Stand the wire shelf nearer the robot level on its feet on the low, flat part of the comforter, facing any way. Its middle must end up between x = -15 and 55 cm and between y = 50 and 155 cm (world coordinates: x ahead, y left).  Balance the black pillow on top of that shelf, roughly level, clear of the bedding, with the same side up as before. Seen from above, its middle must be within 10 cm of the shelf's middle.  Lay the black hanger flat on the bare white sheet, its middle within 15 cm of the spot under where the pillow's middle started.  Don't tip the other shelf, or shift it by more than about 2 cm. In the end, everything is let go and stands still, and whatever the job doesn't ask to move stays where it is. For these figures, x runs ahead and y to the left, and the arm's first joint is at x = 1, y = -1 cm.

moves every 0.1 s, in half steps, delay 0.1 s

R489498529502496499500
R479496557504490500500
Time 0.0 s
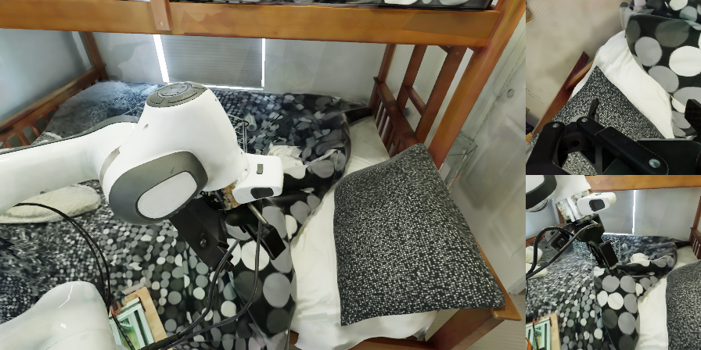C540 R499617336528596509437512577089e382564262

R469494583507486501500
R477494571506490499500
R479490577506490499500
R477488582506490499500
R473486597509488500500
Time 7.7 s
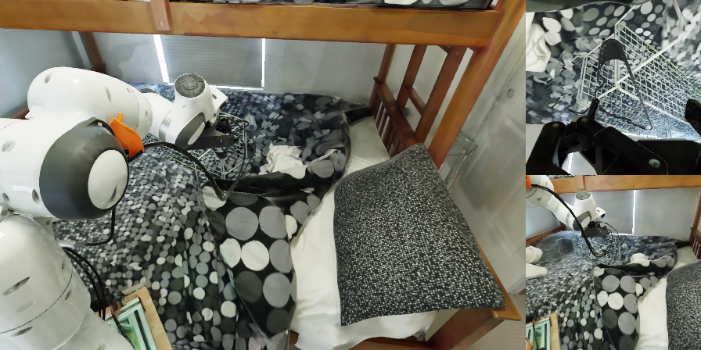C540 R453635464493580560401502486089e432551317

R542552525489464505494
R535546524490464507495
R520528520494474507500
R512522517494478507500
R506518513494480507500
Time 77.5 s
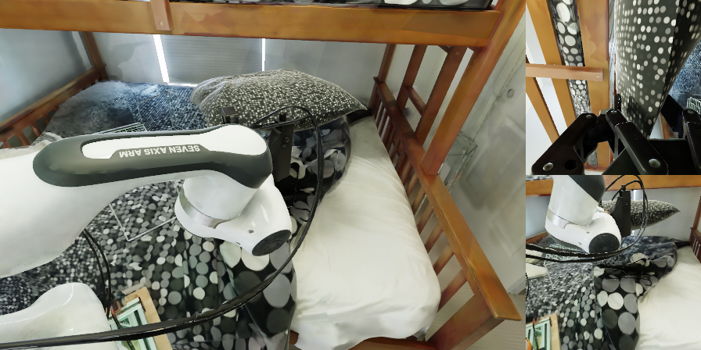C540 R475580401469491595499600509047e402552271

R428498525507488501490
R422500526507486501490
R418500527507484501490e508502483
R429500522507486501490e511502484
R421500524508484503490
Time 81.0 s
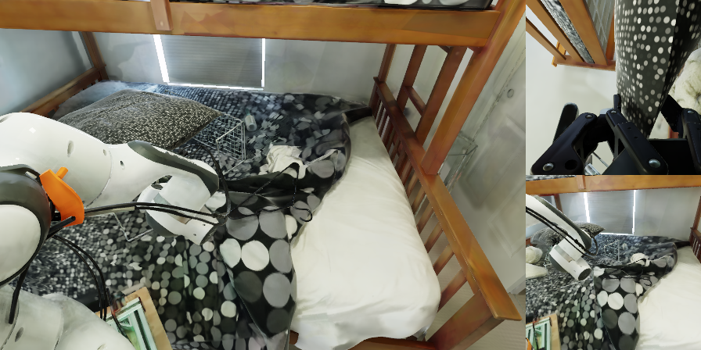C540 R398621412423480560488598517047e423546295

R478532494506496508490
R478524494506496508490
R478520494506494508490
R478516494505494507490
R478516494505494507490
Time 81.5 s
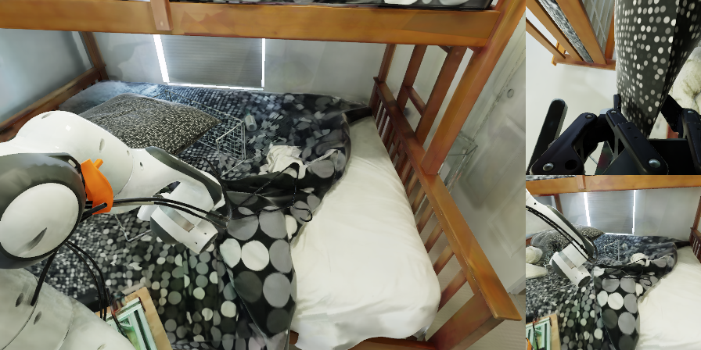C540 R397628412423478560486597518047e427547302

R478514494505494507490
R475512493505492507490
R475512493505492507490
R476506495505492507490
R478502494505492507490
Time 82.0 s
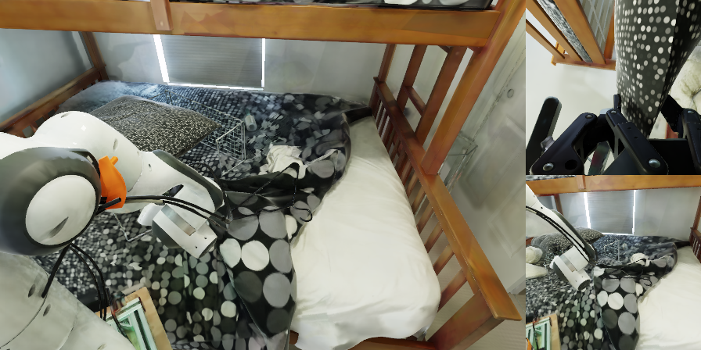C540 R396631412424477560486597519047e429548306

R481496495504492505490
R480494494504492505490
R480492494504492505490
R480494494504492505490
R482496493504494505490
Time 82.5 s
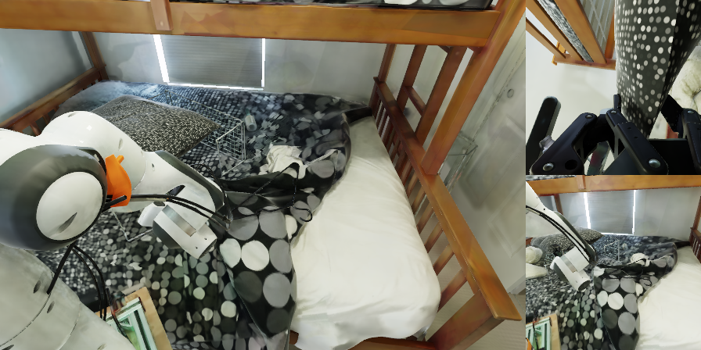C540 R396631412424476560485597520047e430548308

R487498495502494504490
R494502496
hold
hold
hold
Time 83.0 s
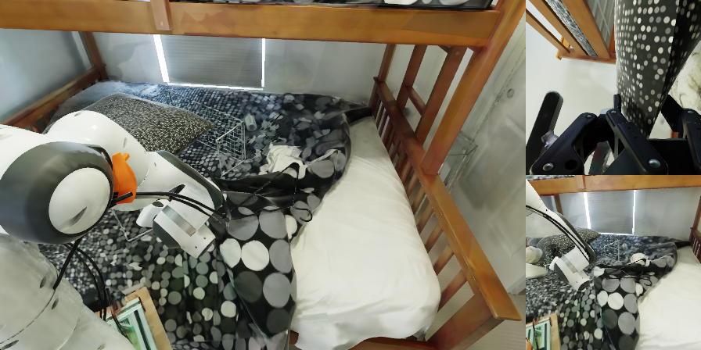C540 R393631411422474557482596520047e431549309

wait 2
R502514499
R502530499497498499490
R502546499
R503556501495496498490
R506558504
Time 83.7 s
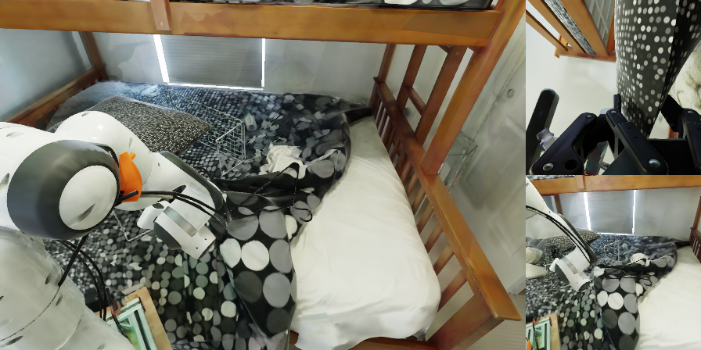C540 R392634410421475556483597519047e432549312

R507554506495500502490
R508538508
R507532506495502504490
R506532504493502505490
R505534502493502503490
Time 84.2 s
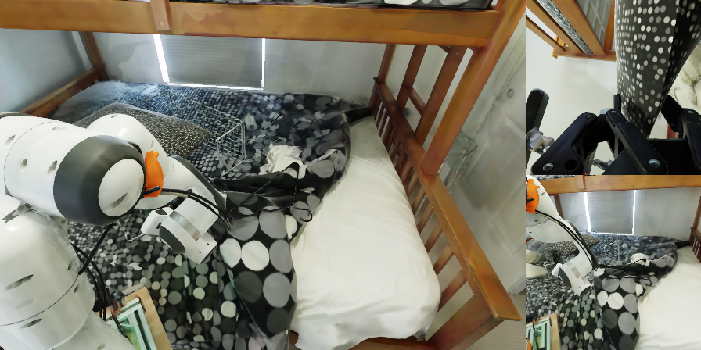C540 R392641411421474556480596517047e436552319

R505536502491502504490
R505534502493504503490
R505536502493504503490
R507536501491504504490
R508536503493504503490
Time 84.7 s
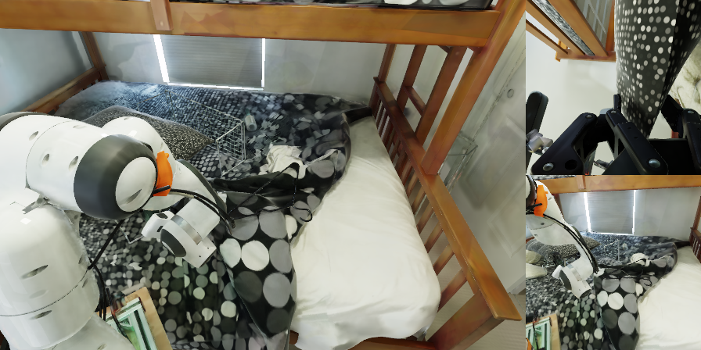C540 R392643411422472556476596515047e438554323

R508530503494504501490
R506526504494504501490
R505522502495504498490
R505520502493504499490
R505520502495504498490
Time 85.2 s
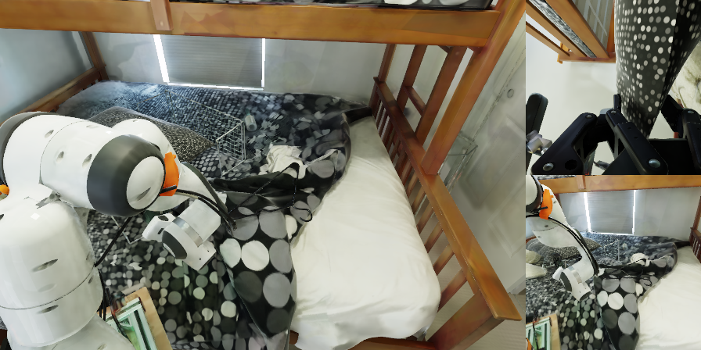C540 R392645411423471556474596514047e440555325

R505520502495504498490
R505520502495504498490
R505520502495504498490
R505518502495504498490
R505516502495504498490
R505516502495502498490
R503514501494502496490
R502512499496502495490
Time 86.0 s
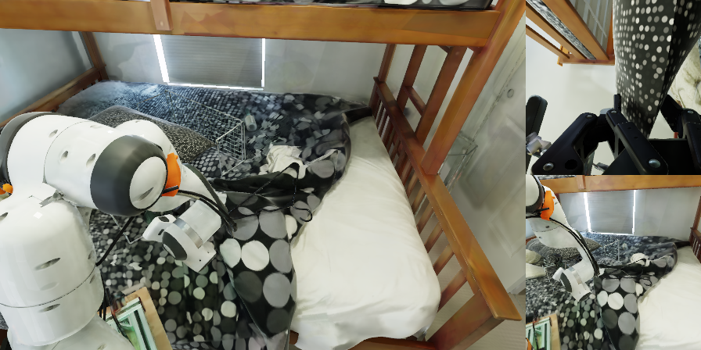C540 R393646411424471558474596514047e440556326

R499510498
R497508497
R494506496
R494504496
R494500496
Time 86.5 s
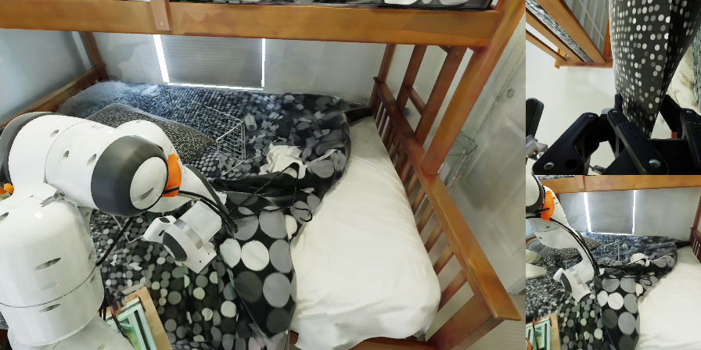C540 R394648411424473559476596513045e440556326

R494498496
R494498496
R495498498
R495498498
R496498500
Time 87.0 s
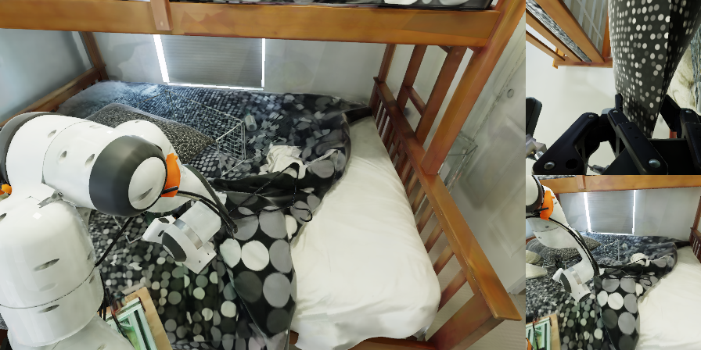C540 R393648411424473559476596513044e440556325

hold
hold
hold
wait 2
R501498502499498503540
R501498502499498503540
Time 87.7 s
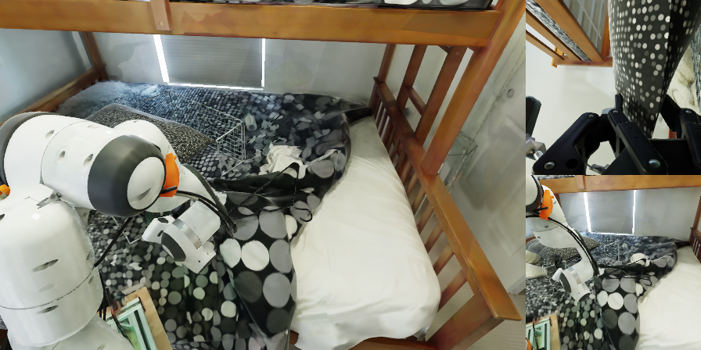C540 R393648411424474559477596513044e440555325

R501498502499498503540
R501498502499498503536
R501498502501498502527
R500498500501500502518
R500498500501500502508
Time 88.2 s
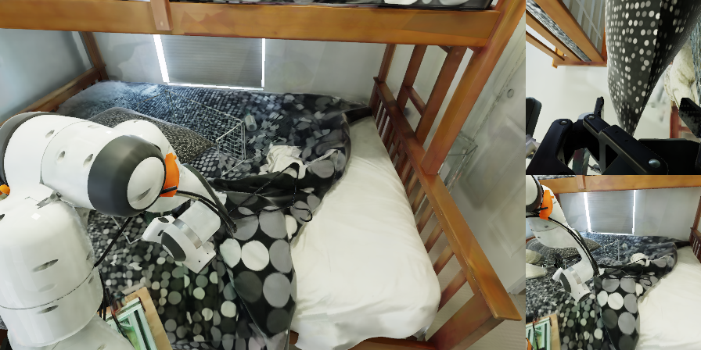C540 R393648411424474559476596512084e440555325

hold
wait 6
R517498488
R533498477
R554500459
R565500443
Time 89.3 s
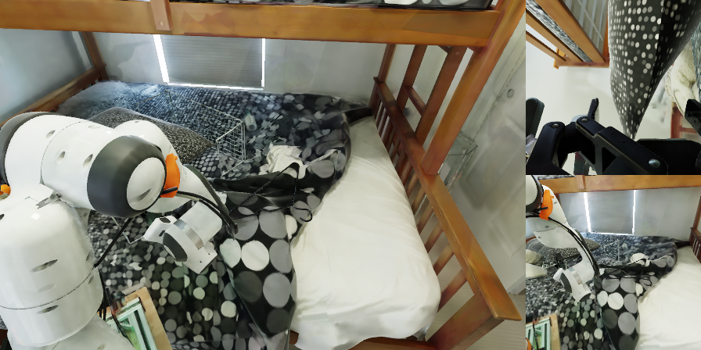C540 R395647410424473559476596512089e440555325

R564500442
R560498448
R551496458
R541496465
R535496470
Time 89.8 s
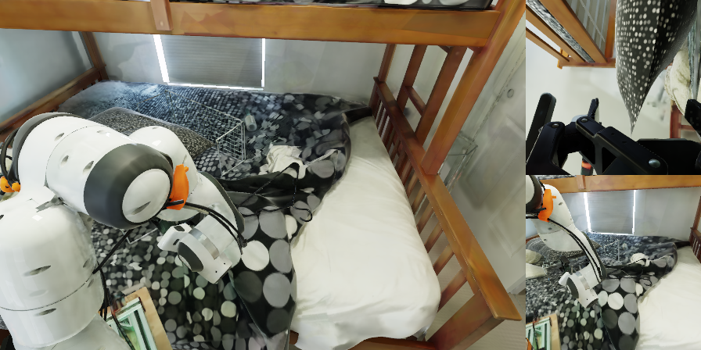C540 R406648404424473559476596512089e444556323

R530496474
R525494476
R523494479
R522494481
R522494481
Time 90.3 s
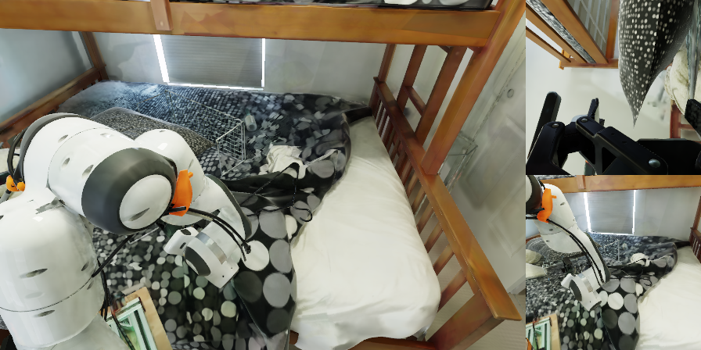C540 R411648402425473560475596512089e446556322

R521494484
R518496486
R511496486
R508496488
R506496489
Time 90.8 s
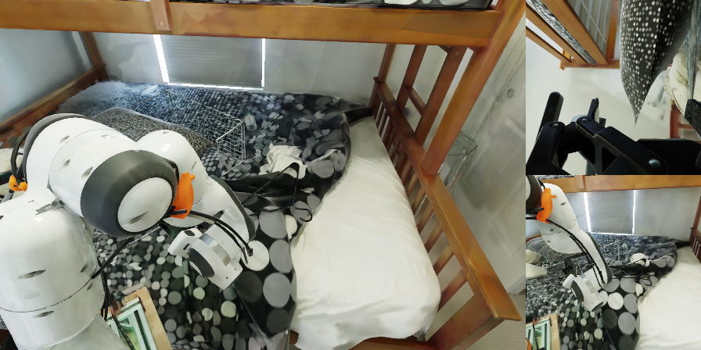C540 R413648401425473560475596512089e447556321

R506496489
R506496489
R505496491
R504498494
hold
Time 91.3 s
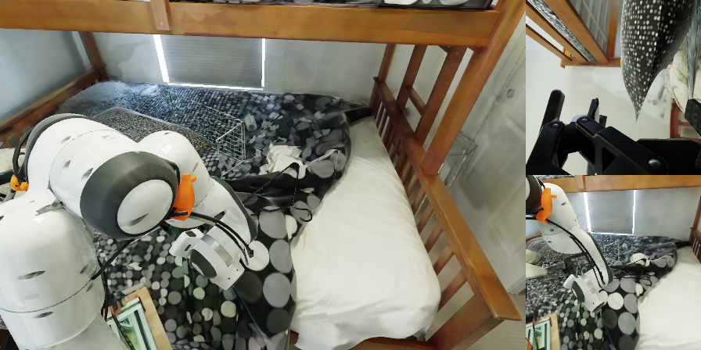C540 R414648400424473559475596512089e447556321

R496498500
R495498502
R496498502
hold
hold
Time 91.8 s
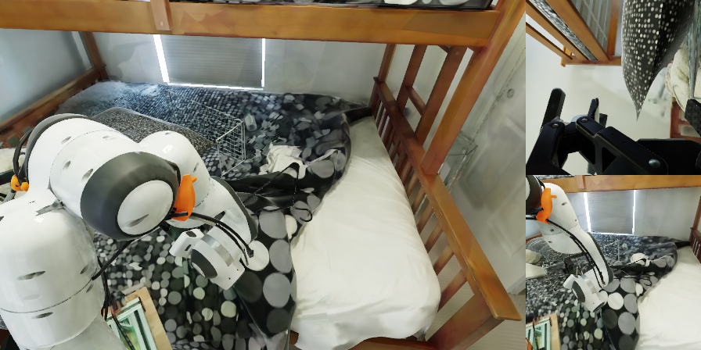C540 R414648399424473558475596512089e447556321

hold
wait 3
R523492499506492484479
R548486499511486471479
R569480498517480460462
R583480501520478452472
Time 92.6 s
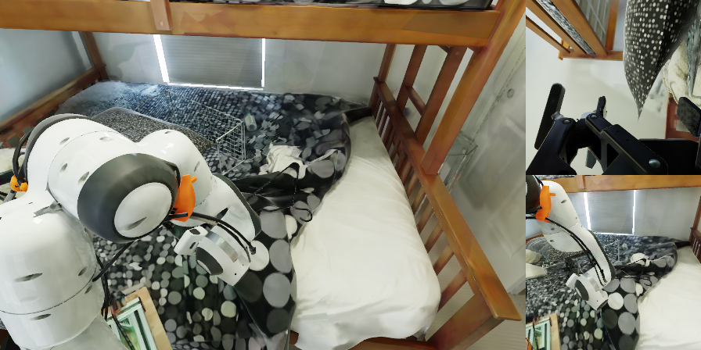C540 R417646399420475554480597515071e447555319

R584484503521478447472
R580488502521476447482
R574492505523476448489
R570496506526476449500
R569500507529476450500
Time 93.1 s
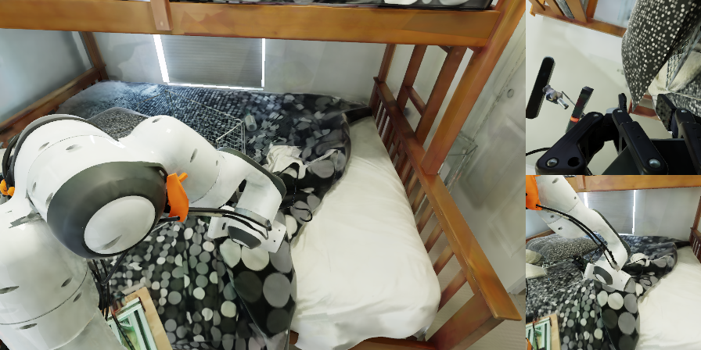C540 R432640399408494539505596526037e447553314

R567502508529474450500
R568504510529474452500
R567506512532472453500
R565508515533472455500
R564512516533472455500
